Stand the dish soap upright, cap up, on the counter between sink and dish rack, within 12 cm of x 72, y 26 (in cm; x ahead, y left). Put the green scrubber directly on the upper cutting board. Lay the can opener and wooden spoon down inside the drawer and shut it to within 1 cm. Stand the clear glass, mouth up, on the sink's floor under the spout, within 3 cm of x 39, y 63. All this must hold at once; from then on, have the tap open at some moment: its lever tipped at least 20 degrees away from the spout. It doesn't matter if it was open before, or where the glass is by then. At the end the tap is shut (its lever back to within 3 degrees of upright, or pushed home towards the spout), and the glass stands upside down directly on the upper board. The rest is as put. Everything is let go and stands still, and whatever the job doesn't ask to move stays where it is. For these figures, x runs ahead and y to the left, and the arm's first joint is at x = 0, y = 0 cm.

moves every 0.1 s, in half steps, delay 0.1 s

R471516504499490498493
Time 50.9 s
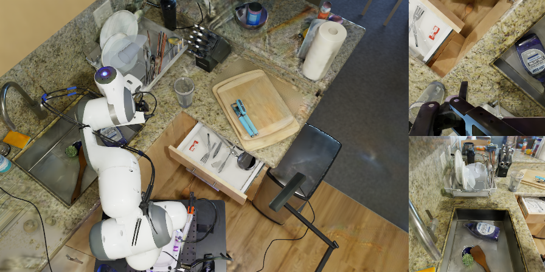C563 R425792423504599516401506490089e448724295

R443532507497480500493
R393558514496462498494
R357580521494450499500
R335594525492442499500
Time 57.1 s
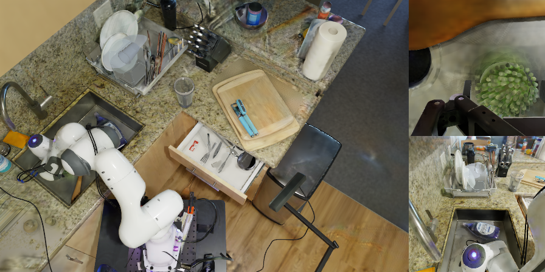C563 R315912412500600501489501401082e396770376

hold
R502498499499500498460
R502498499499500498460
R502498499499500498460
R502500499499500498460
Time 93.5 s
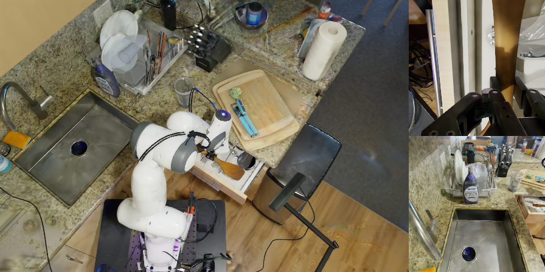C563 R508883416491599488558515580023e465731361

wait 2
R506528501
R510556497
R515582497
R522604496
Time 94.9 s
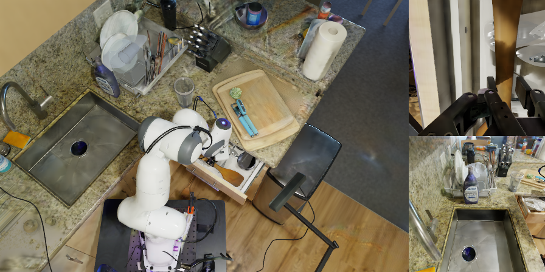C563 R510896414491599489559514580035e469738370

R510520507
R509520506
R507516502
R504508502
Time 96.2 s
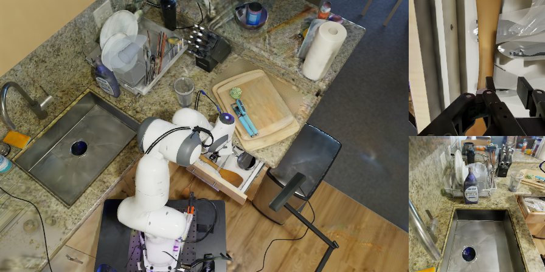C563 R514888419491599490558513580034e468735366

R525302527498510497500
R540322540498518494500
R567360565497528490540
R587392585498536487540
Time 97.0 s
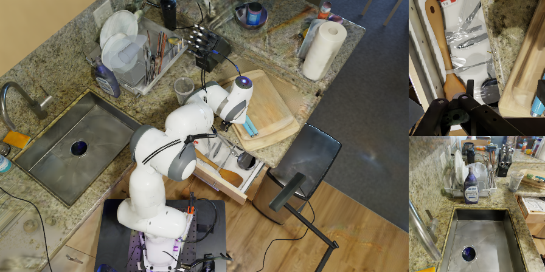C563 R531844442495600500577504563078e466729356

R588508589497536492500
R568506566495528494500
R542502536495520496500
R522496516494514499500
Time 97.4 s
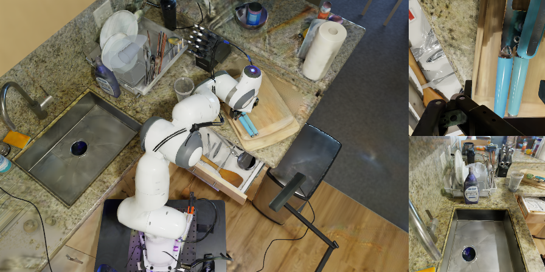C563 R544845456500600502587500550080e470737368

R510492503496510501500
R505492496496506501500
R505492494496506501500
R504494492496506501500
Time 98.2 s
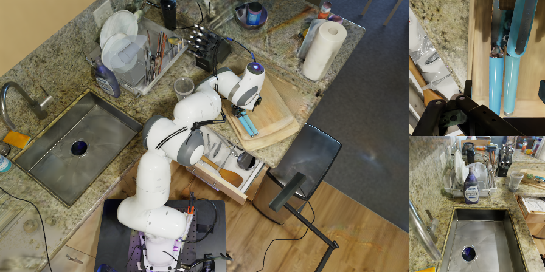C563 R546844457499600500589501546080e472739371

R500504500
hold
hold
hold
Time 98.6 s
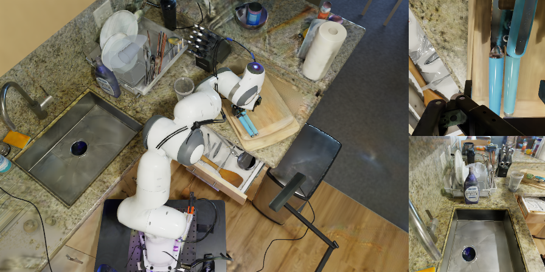C563 R546845457499600499589501545080e472740371

hold
hold
hold
R510510503499504498500
R522520506499510498500
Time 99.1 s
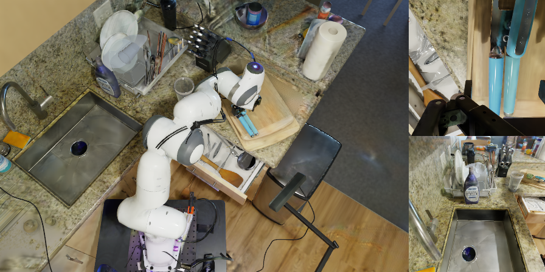C563 R546845457499600499589501545080e471740371

R522554506499510498500
R520586507500506500500
R514596509
R512594509
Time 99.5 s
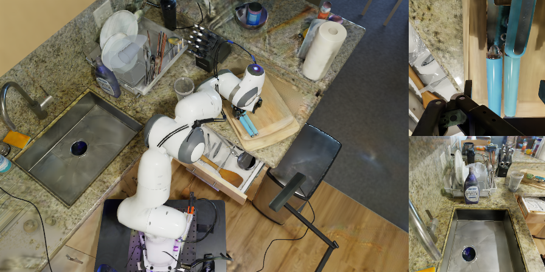C563 R548851457500600498591501542080e472742374

R509574508
R504554509
R502528509506498501500
R502512509507498502500
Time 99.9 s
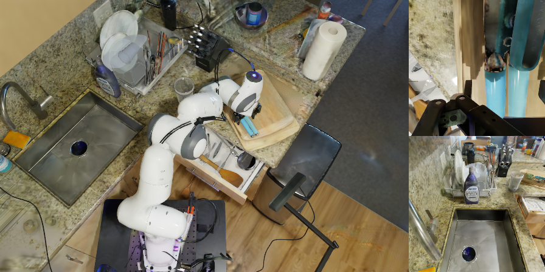C563 R549863457501600496591501541080e474747378

R502502509507498502500
R500500507507498502500
R500502507507498502460
R502502506507498502460
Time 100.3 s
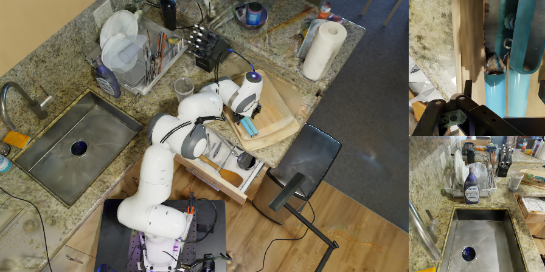C563 R549863457501600497591501541079e474748379

R501502504507498502460
R500502500504498502460
R498500497503498500460
R496500498501498502460
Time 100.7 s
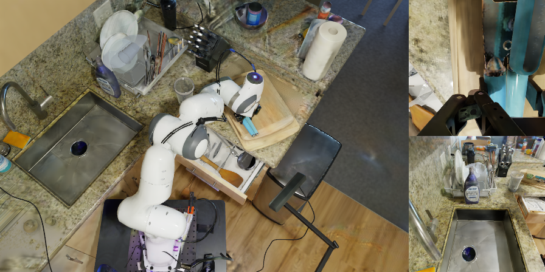C563 R549863458500600499591500541049e475748378

R495500496501498502460
R495500496
R495500496
R495500496
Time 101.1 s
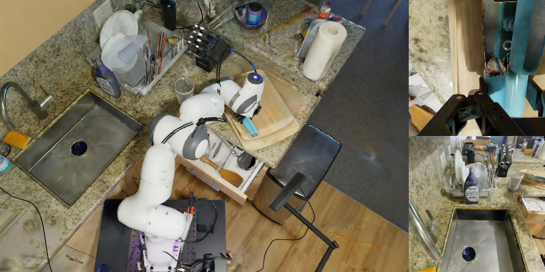C563 R550863458500600499591500541049e475748378

R495500496
R488474491498498501490
R481446487498496501490
R448434463496486505490
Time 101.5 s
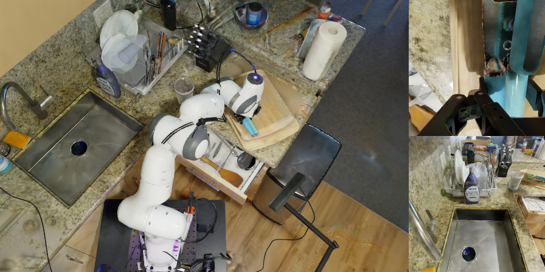C563 R549863458500600500591500542049e474746377

R420426442493474508490
R383438412490462510490
R358452391485454511490
R345466376483448510490
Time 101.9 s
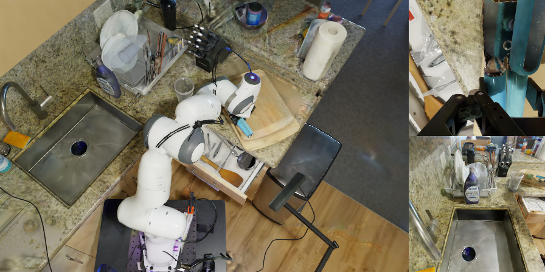C563 R538857452494600499585506553049e471740371

R341474368483446510490
R348490371484446509490
R358502374486448508490
R389544396489456505490
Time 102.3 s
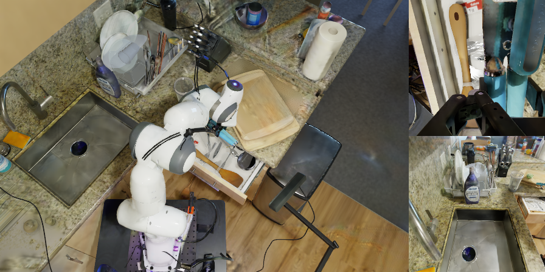C563 R513857436487599489567517573049e464730359

R420580418491464502490
R463610450495478496490
R494626475495488494490
R512608496495494494490
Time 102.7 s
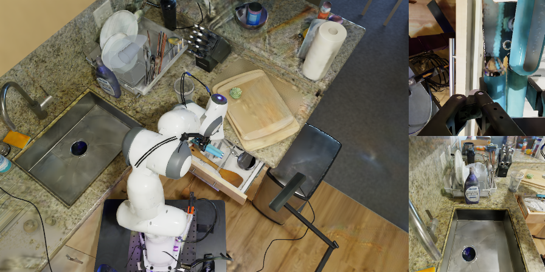C563 R498869423486598484553521582049e461728355

R518586511
R521552519
R519522523
R519500526
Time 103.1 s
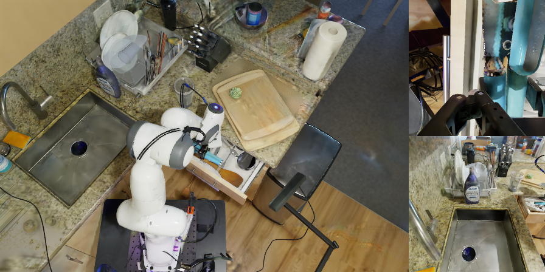C563 R498883420487598482551522583049e462732363

R519492526
R517490523
R515492521
R513494515
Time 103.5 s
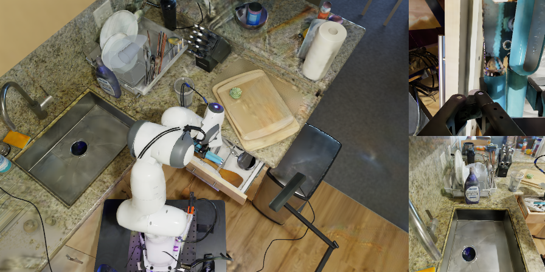C563 R499883421488598482551521583049e463732364

R509498508
R507502502
R503504498
R502504499
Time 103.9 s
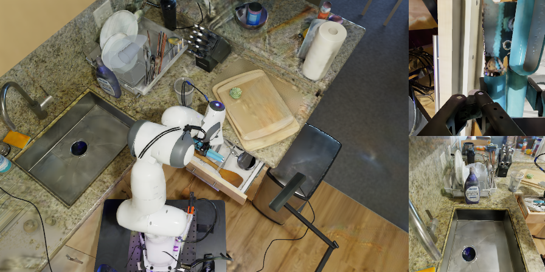C563 R500882423488598483552521583049e463733365

hold
hold
hold
hold
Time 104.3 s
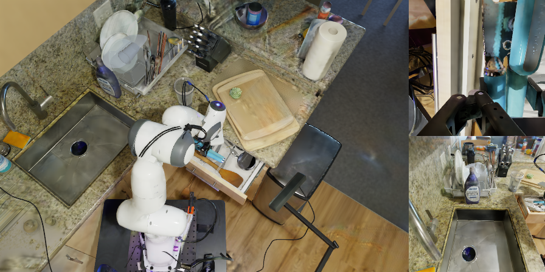C563 R500883423488598482552522583049e463733365

hold
hold
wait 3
R499522498
R497544500
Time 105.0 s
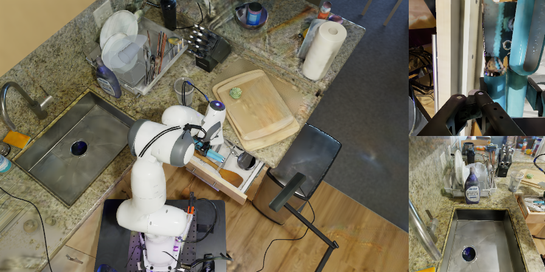C563 R500883423488598482552522583049e463734366

R497568500
R498588501
R501586504
R504576505
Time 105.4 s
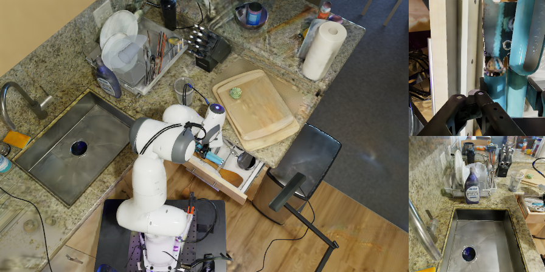C563 R499889422487597481553522582049e463736370

R506560508
R507546510
R507528510506498501490
R506518508506498501490
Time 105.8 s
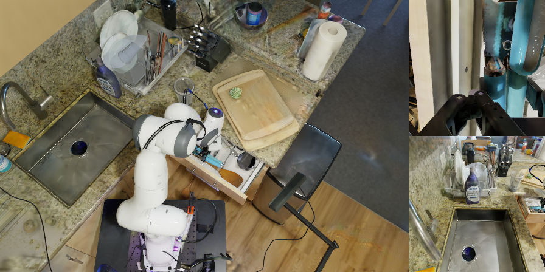C563 R499898422488597480553523582049e464741375

R505510506506498501514
R504508505506498501511
R504508505506496501511
R502508503504496502505
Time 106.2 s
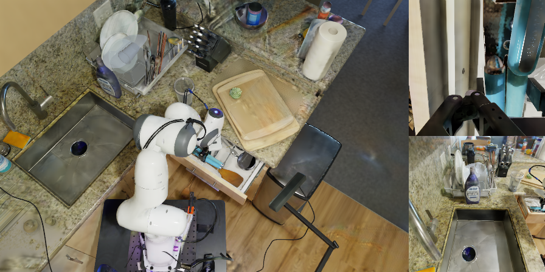C563 R500898423488597481553522582058e464742376

R503508500
R502508499
R502506499
R499506498
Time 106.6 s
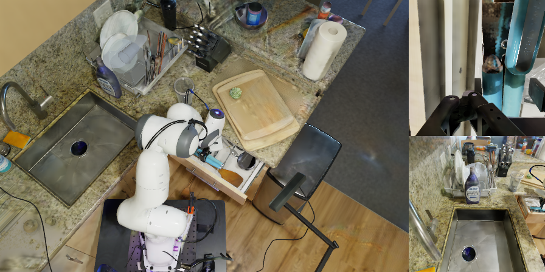C563 R500899423487598483552521583060e466742376

R499506498
R499504498
hold
R504466505
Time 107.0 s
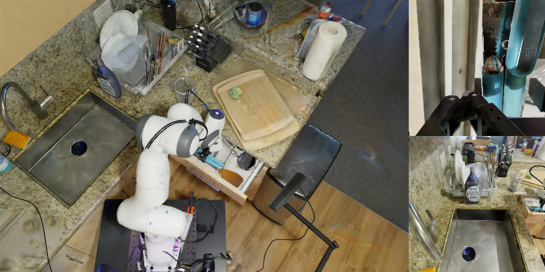C563 R500899423487598482552521583060e466742376

R508432511
R502384506504504502500
R494344492505508506500
R455348446513518515460
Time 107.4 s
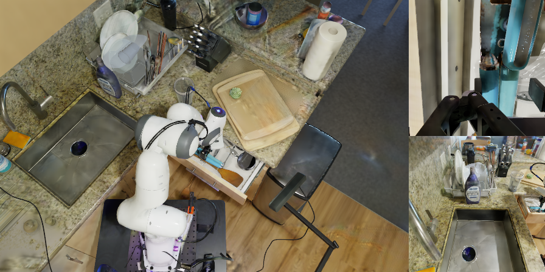C563 R501894426487598484552520583060e466740373

R419370400521528525460
R382416356528538532460
R363448327533540538460
R371494331536542536476
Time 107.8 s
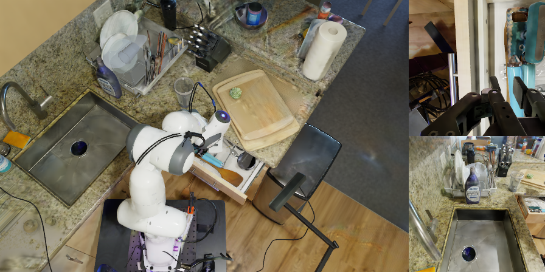C563 R490879414470596500563519575017e462728355

R380528347536544536483
R414578389532538531500
R445618429527534527500
R483622473519524519500e564574644
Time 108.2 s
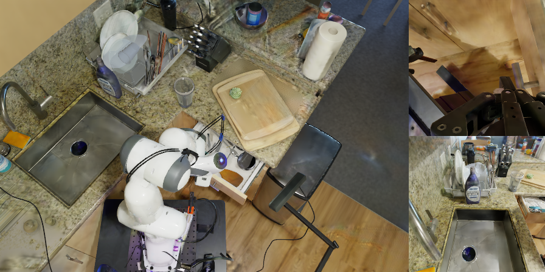C563 R474885395458587527575517564000e463726349

R506620501511518515500
R521592525505510511500
R526558543505506506500
R526526553507506502500
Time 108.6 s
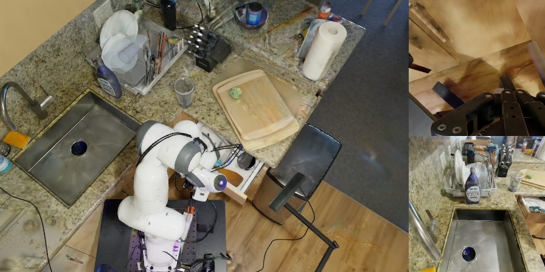C563 R475899393456584533579518559000e469733362

R524504557510506500500
R532490568513508498500
R540490575516510495500
R553492590521514492500
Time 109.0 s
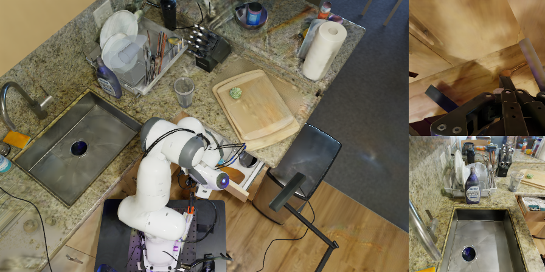C563 R479902399458583536580516557000e471737367

R566494603526518488500
R574494612528520487500
R581494617527520485500
R582494619528520484500
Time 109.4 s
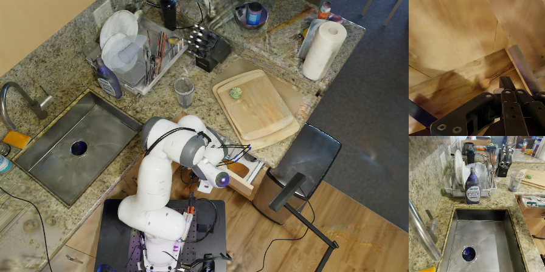C563 R487901412468582548586504551000e472739369

R581496617528520484500
R580498615528518484500
R582496616529518486500
R584494617529518486500
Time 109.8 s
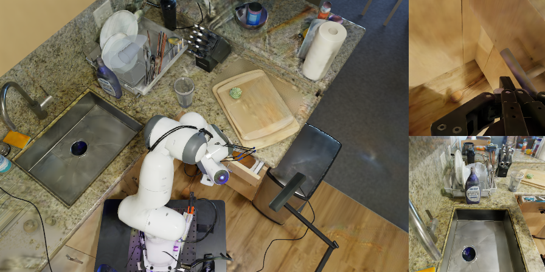C563 R498901426481578560590491542000e473742373

R584490617529520486500
R572490601523516488500
R559486588520510490500
R550482575516506495500
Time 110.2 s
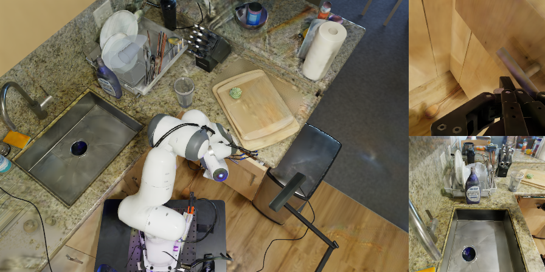C563 R507902438491573568593481532000e475747377

R543482565513504498500
R532482551512502499500
R524482539510502500500
R516482528508502501500
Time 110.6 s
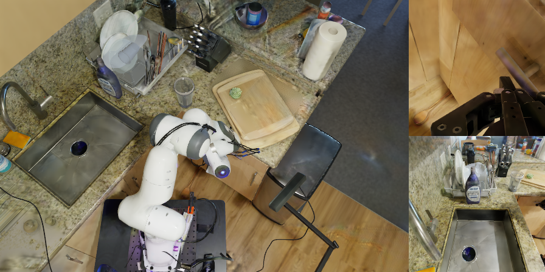C563 R512902445494571570592477531000e476749379

R511484522507502502500
R505486516507502502500
R503488515507502502500
R503490510505502504500
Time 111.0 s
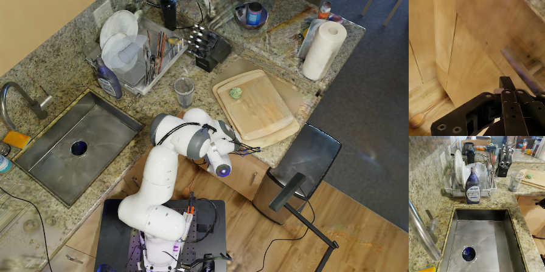C563 R513901446494569572592476530000e476749379

R502492506
R502496503
hold
hold
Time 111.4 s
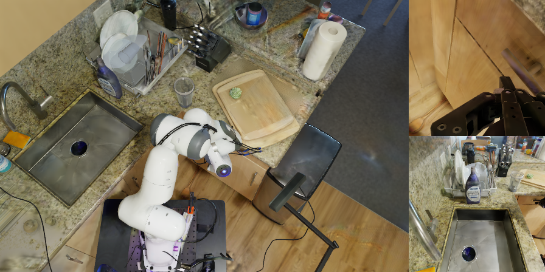C563 R513900447494568573593477529000e476749379

hold
hold
R479478478
R459458458
R429418440501498502500
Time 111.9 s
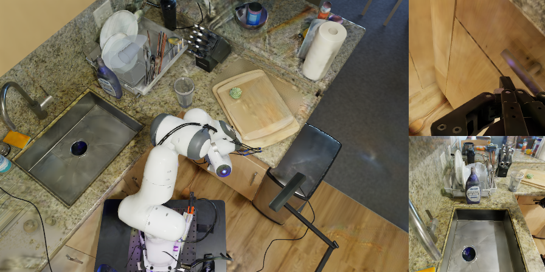C563 R513900447494568573593477529000e476748378

R402378428505496504500
R396338470517492513540
R397314511525486521540
R405308557531482529540
